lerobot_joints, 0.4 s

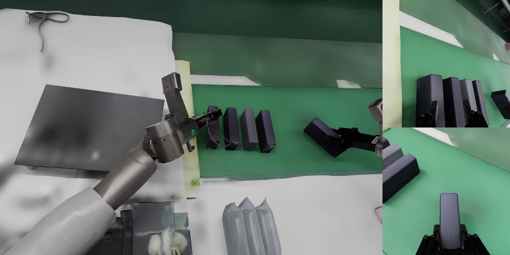R joints 18 74 -37 -85 53 16 28, 497 -377 41, 61 42 -67, 56 -83 0, 34. L joints -40 35 58 -90 -108 18 24, 556 22 71, 61 -61 -50, -12 -70 71, 42. Camera 149 197 682, 50 -15 -85, -8 -99 13
{"right_j1.pos": 17.6, "right_j2.pos": 73.8, "right_j3.pos": -36.8, "right_j4.pos": -85.1, "right_j5.pos": 52.7, "right_j6.pos": 16.2, "right_j7.pos": 27.9, "right_grip.pos": 48, "left_j1.pos": -39.9, "left_j2.pos": 34.6, "left_j3.pos": 57.6, "left_j4.pos": -90.2, "left_j5.pos": -107.7, "left_j6.pos": 17.9, "left_j7.pos": 23.6, "left_grip.pos": 60}

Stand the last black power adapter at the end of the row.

{"right_j1.pos": 15.3, "right_j2.pos": 66.2, "right_j3.pos": -32.0, "right_j4.pos": -104.1, "right_j5.pos": 68.2, "right_j6.pos": 32.6, "right_j7.pos": -11.9, "right_grip.pos": 0, "left_j1.pos": -39.9, "left_j2.pos": 34.6, "left_j3.pos": 57.6, "left_j4.pos": -90.2, "left_j5.pos": -107.7, "left_j6.pos": 17.9, "left_j7.pos": 23.6, "left_grip.pos": 60}
